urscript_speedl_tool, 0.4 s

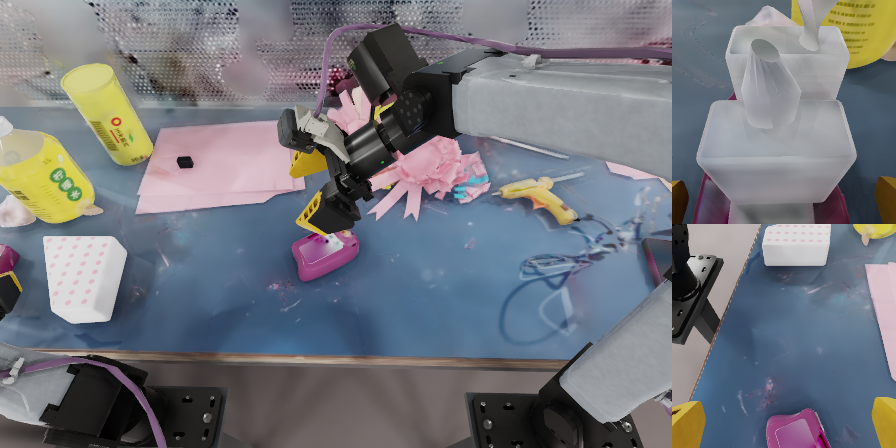R -52 373 320, -81 57 -15, -17 1 99, 80. L -590 532 280, -5 40 91, 100 -3 7, 92. Camera 562, -1 81 59, 100 2 0

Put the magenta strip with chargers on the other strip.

speedl(in_tool([0.000, 0.000, 0.000, 0.00, 0.00, 0.00]), a=5) # right
rq_move(36) # right
speedl(in_tool([-0.001, 0.001, 0.000, 0.00, 0.01, 0.00]), a=5) # left
rq_move(0) # left
